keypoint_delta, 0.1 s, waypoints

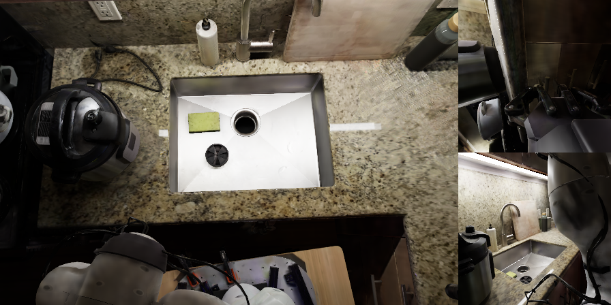R -370 1074 -1, -11 50 86, 2 87 -50, 31. Camera 989, 0 97 23, 100 0 0

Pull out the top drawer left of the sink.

R499508510502530483500476513
